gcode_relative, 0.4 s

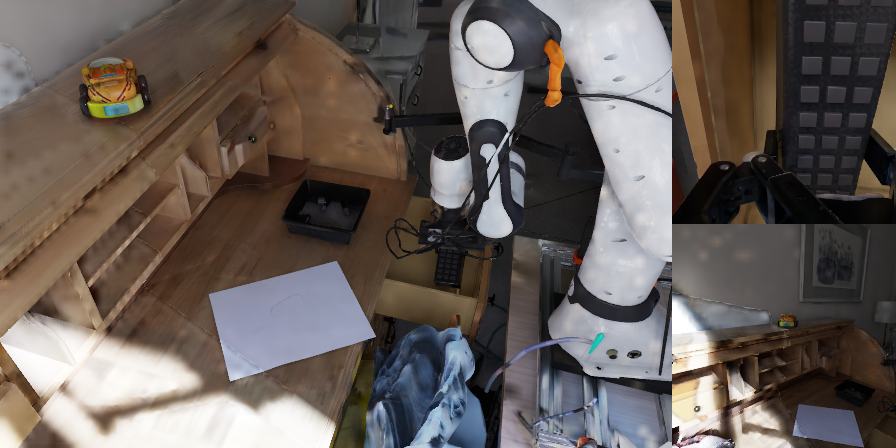R 268 -225 -50, -11 -25 -96, 99 5 -12, 60. Camera 266 716 803, 22 -73 -65, -96 -29 0

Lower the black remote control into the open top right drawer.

G91 G1 X0.4 Y0.3 Z0.5 A0.0 B-0.1 C0.1 S20.3
